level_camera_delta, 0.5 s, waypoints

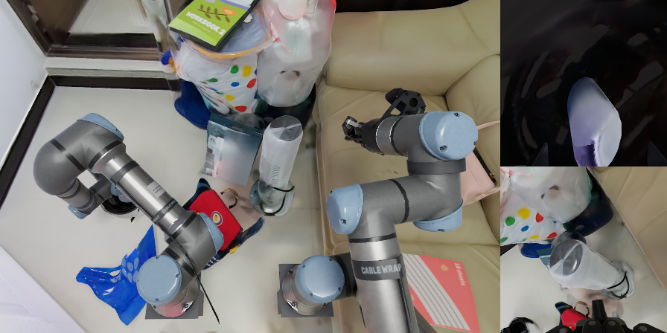R 264 629 445, -17 81 56, 83 42 -37, 0. L -597 1372 614, 0 100 0, 9 0 -100, 87. Camera 1492, 2 87 49, 100 -2 0

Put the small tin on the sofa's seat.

R507492455503531532500 L500537499500500500500
